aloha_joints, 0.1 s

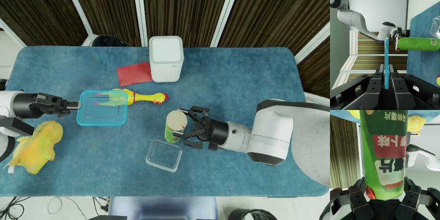R joints -1 11 -5 -152 97 86 -29, 405 -37 227, 20 98 7, -98 20 -2, 64. L joints -64 -81 96 -136 -6 111 146, 415 271 299, 4 -100 0, -1 0 -100, 9. Camera 193 3 840, 38 1 -93, 4 -100 1
[-1.110, -1.417, 1.668, -2.379, -0.104, 1.941, 2.542, 0.10, -0.023, 0.194, -0.092, -2.660, 1.688, 1.509, -0.509, 0.75]

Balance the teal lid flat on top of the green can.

[-1.110, -1.417, 1.668, -2.379, -0.104, 1.941, 2.542, 0.01, -0.023, 0.074, -0.098, -2.670, 1.646, 1.524, -0.395, 0.28]
